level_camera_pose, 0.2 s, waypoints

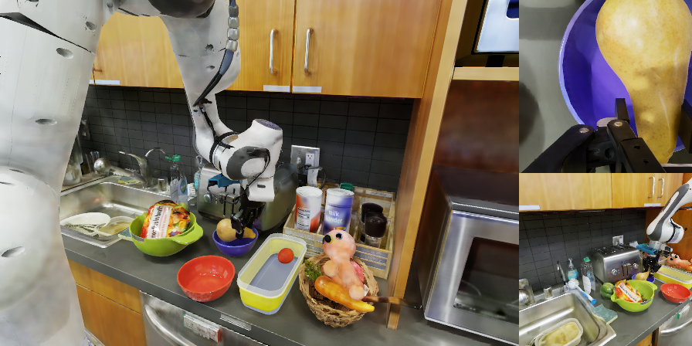R -39 434 736, -19 97 17, 56 -4 83, 38. Camera 502, 1 32 95, 100 -2 0
R490608434481597517556496583038

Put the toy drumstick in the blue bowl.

R491613436482596520556494583000
